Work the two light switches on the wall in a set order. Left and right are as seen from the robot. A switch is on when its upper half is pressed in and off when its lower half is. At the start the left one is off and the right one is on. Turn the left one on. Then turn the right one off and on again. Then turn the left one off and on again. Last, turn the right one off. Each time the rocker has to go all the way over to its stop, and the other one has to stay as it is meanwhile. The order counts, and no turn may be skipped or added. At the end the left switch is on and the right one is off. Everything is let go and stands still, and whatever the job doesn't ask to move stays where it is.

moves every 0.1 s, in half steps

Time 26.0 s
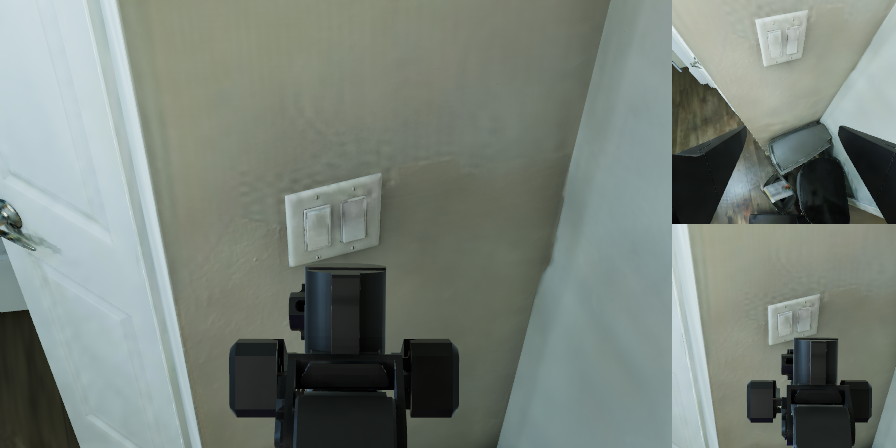C544 R501661376500563577600502498086

R500506517503498500460
R501510536506496501460
R501520570508494501460
R497524596513490501460
R496530611516488501471
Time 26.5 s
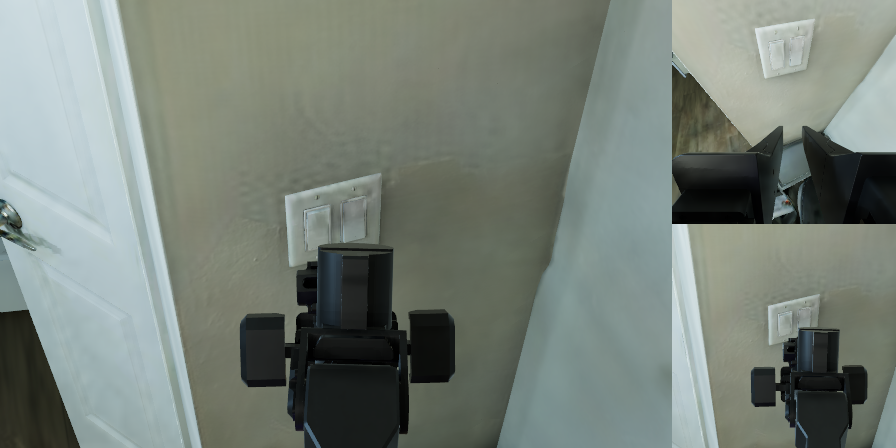C544 R501666391496558581600503503009

R496528611516488501483
R494526612516488501500
R493522613516488501500
R487518608513488501500
R485514602513488501500
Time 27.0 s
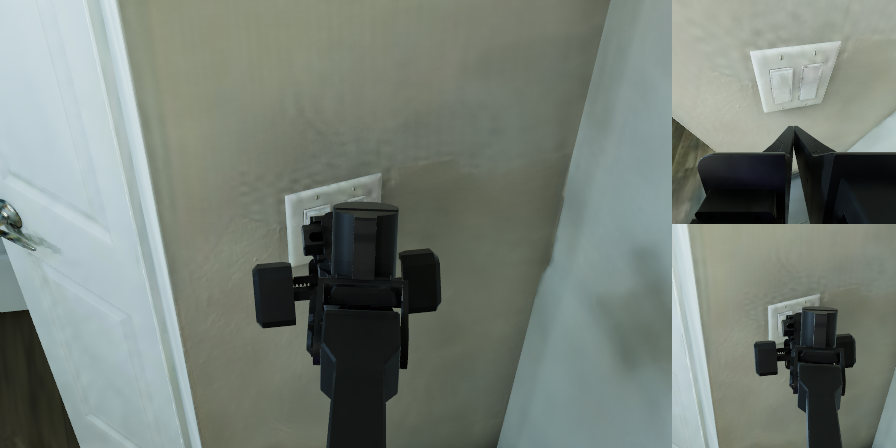C544 R499673419487548586599504513000

R484510588513492501500
R482506574510492500500
R485500550506494501500
R489496533506496501500
R496498515
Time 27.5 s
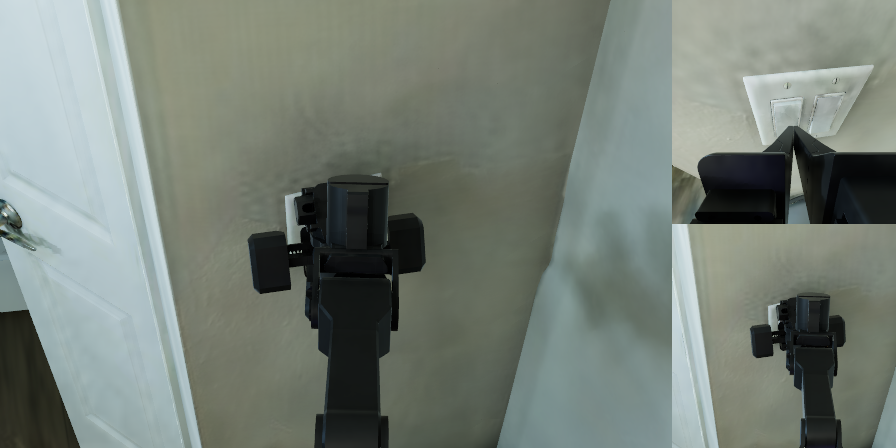C544 R495674433482543589598503518000

R499498506
hold
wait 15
R496502505
R495502511
R495502513
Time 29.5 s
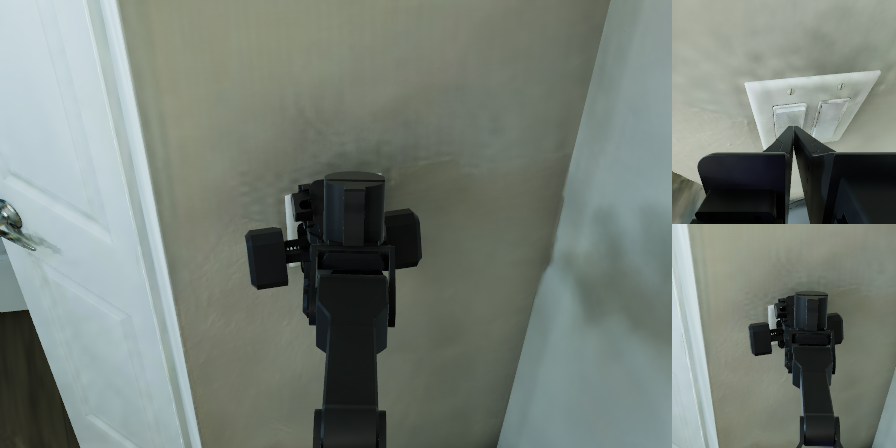C544 R494674434482542589598503519000

R493500515
R495502513
R495500511
R499500508
R500502507
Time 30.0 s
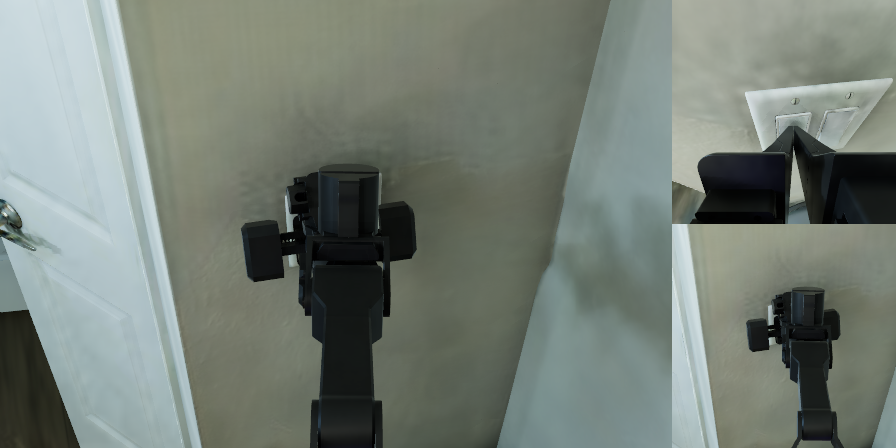C544 R493674437482542589598503519000

R498504504
hold
R501504502
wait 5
R501504502
hold
R504504495
R507508490
R529524496
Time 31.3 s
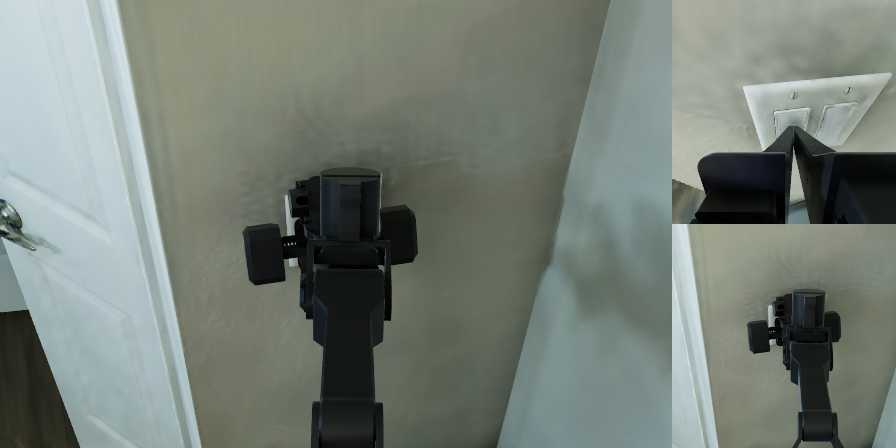C544 R494675436482542589598503519000

R547540503
R553550516
R549550524
R528532522
R509512516
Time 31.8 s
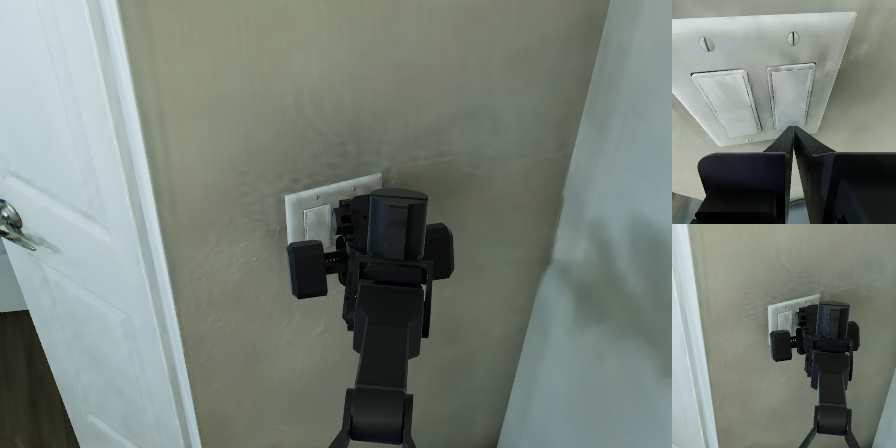C544 R505685440482542589598503518000

R497502510
R496502508
R499504506
R498502504
R502500496
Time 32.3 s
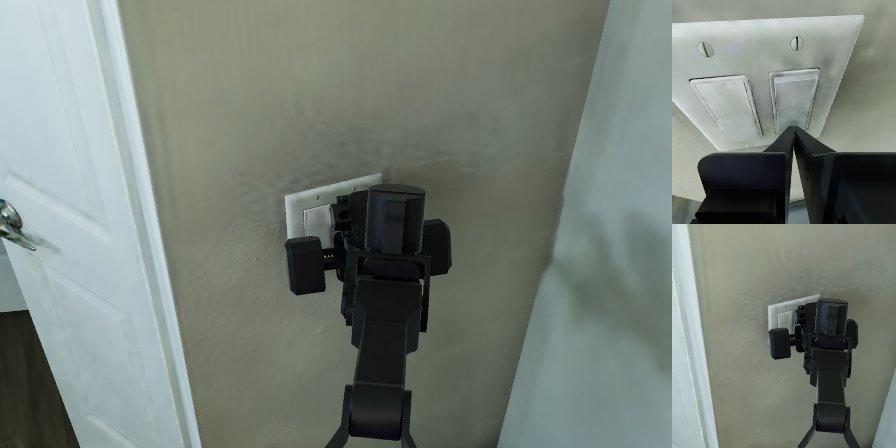C544 R504684441482543589598504518000

R504498485
R507482483
R507464485
R502454499
R497456507
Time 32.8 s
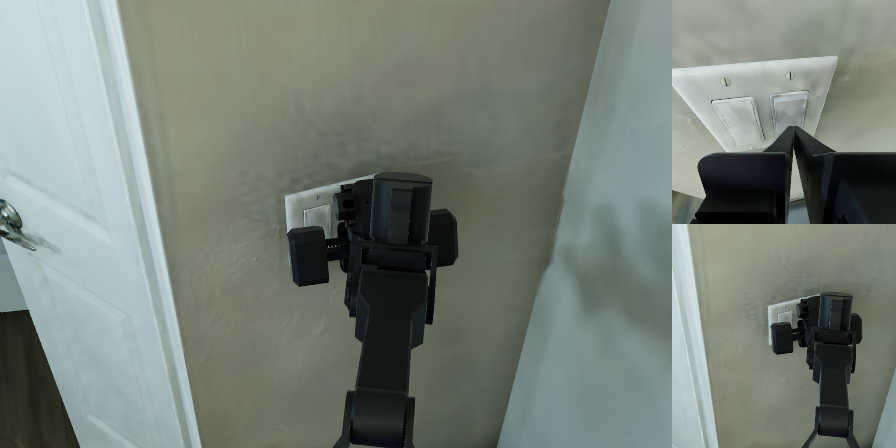C544 R505677439482542589598503518000

R495472511
R494490509
R496504508
R499500508
R497502507
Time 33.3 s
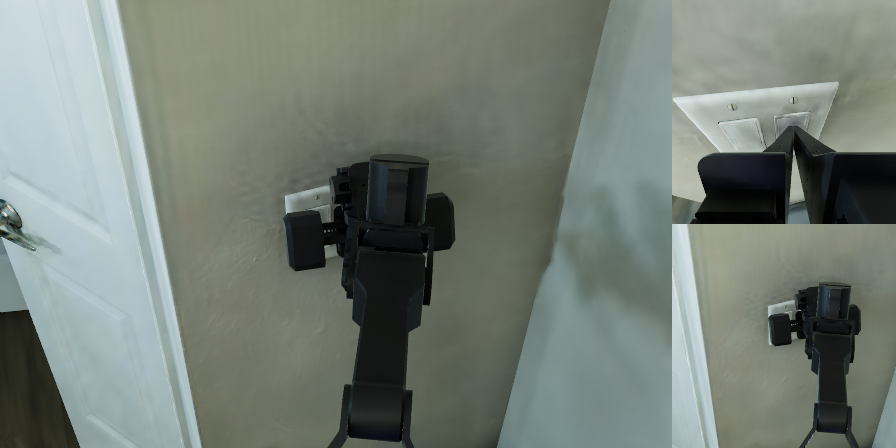C544 R504674441482542589598503519000

R501506504
R501506494
R502506486
R484524477
R465538471
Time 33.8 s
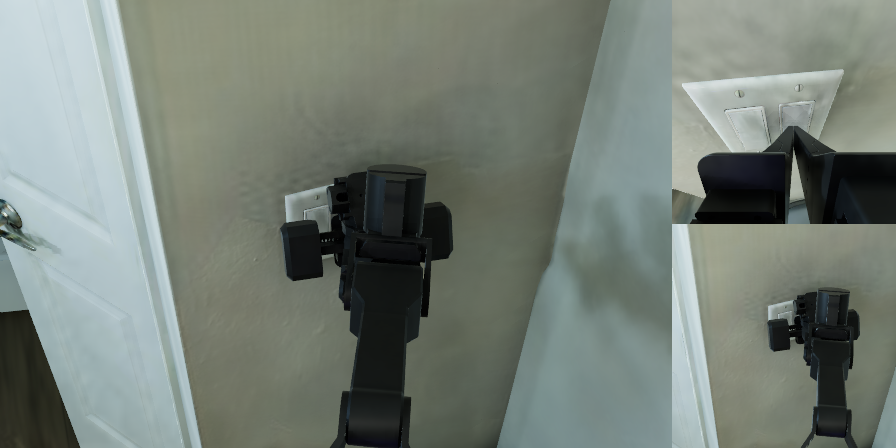C544 R504676439482542589598503519000

R450550479
R446552487
R464528498
R486512505
R499502508
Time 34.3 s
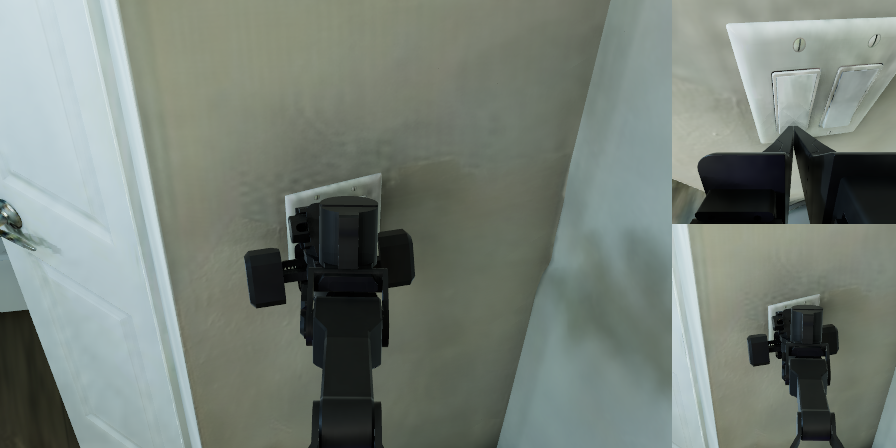C544 R493684436482542589598503519000

R499502508
R499502506
R500504503
R501502494
R507500485
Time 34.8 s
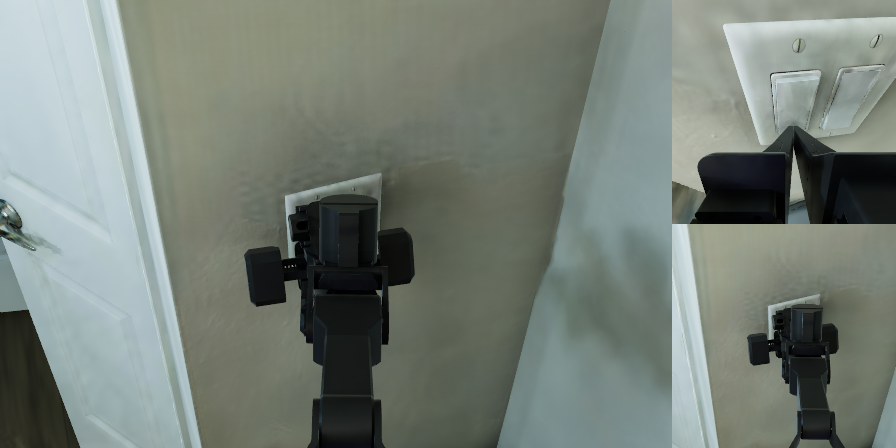C544 R493684436482542589598503519000

R506484484
R507462485
R500452497
R497454507
R495474511
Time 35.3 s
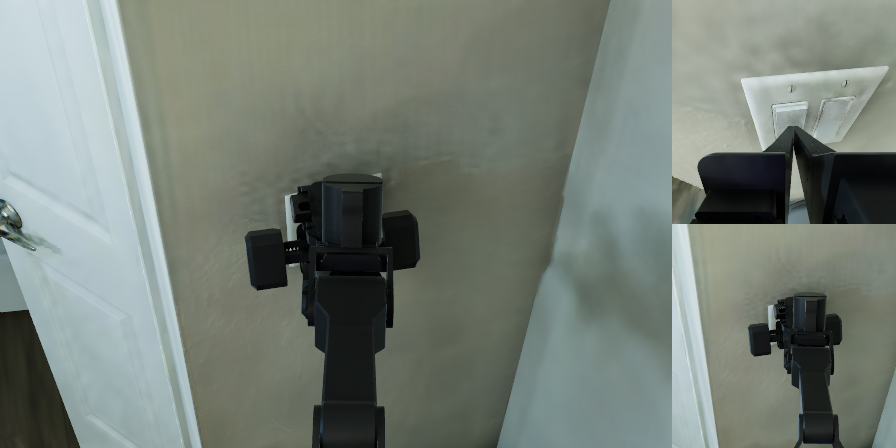C544 R494675435482542589598503519000

R497490510
R499502508
R496500508
R499502506
R501502504
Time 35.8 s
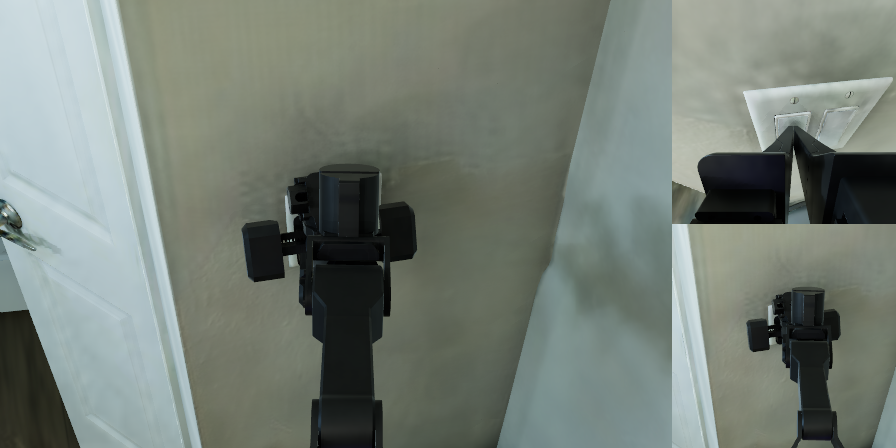C544 R493674437482542589598503519000

R502502496
R507506490
R529524496
R548542502
R555548515
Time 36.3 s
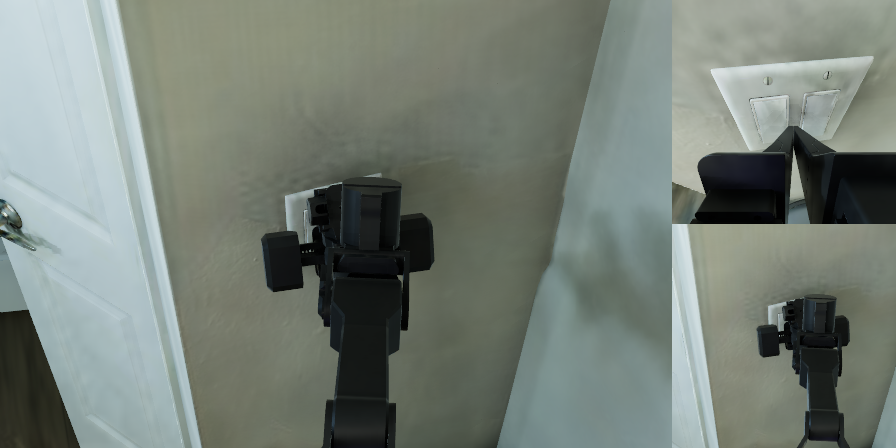C544 R500679437482542589598503518000

R547548525
R526530523
R509514516
R498502511
R497500510
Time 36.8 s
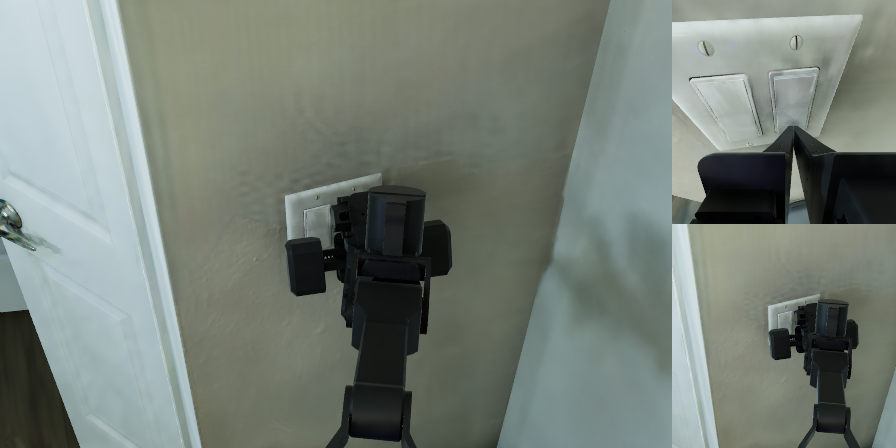C544 R504685441482543589598504518000

R499500506
hold
hold
hold
R502500486500500500540
R511498470500500500540
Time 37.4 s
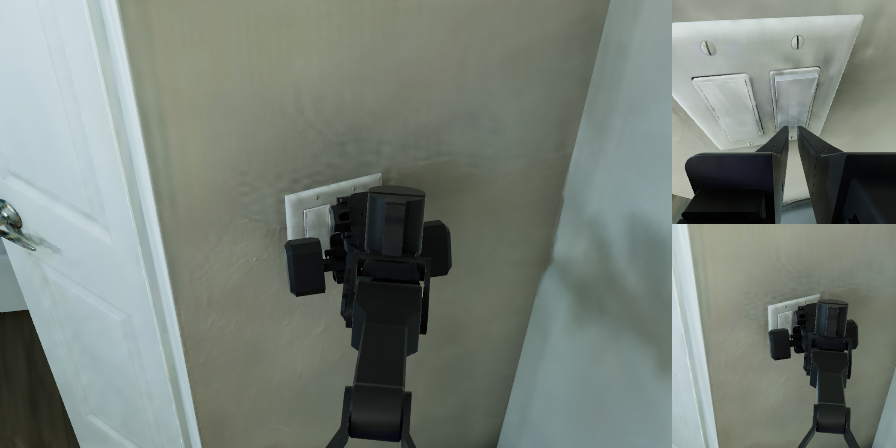C544 R504684440482543589598504518019

R516490444500500500540
R520480424500500500540
R515474428500500500538
R510472439499500498528
R505478459499500498507
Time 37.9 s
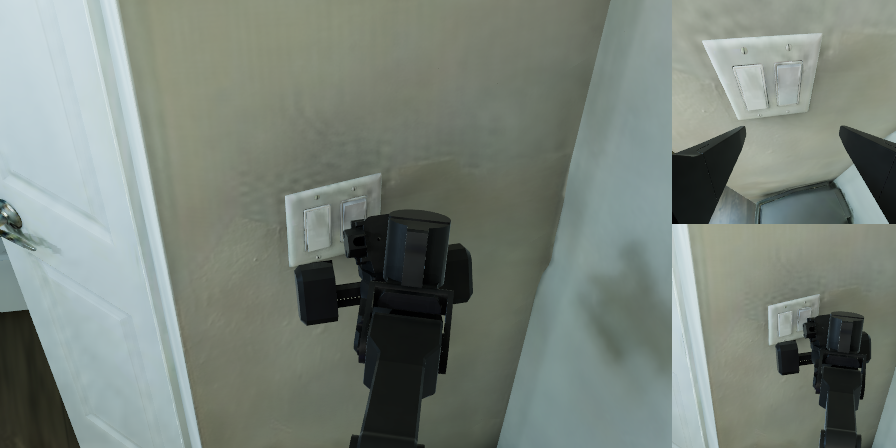C544 R508678424482542589598503518087

R503484473
R501494487
R499500496
hold
hold
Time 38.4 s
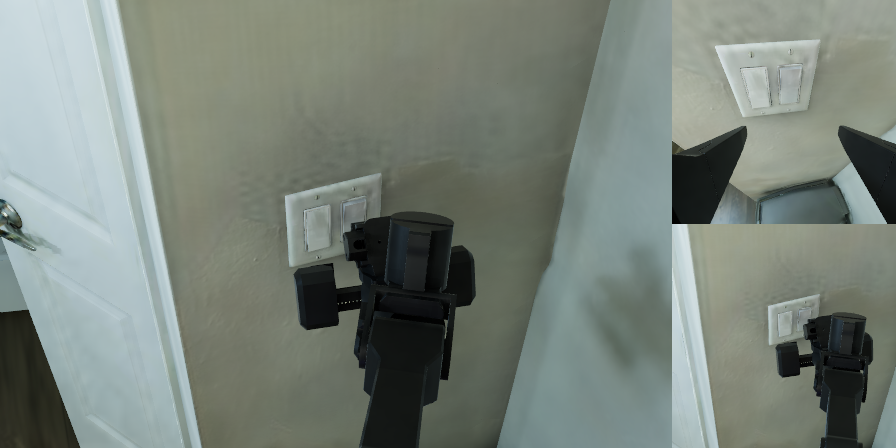C544 R508676422482542589598503518086

hold
hold
hold
hold
hold
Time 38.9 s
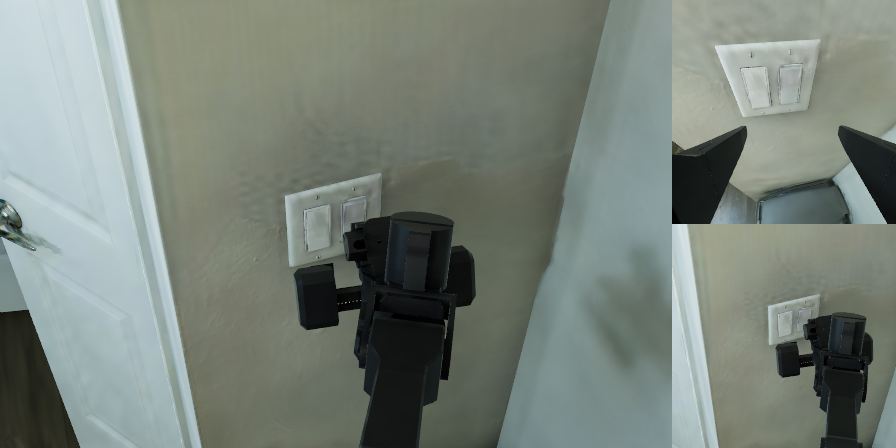C544 R508676422482542589598503518086

hold
hold
hold
hold
hold
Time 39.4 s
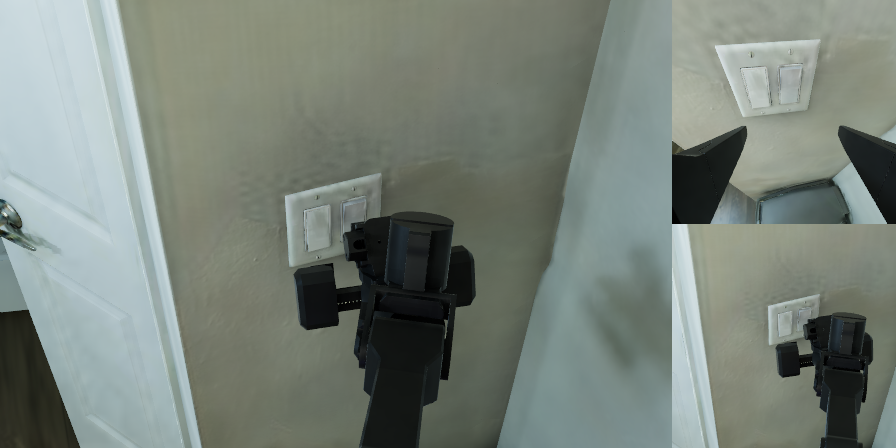C544 R508676422482542589598503518086

done
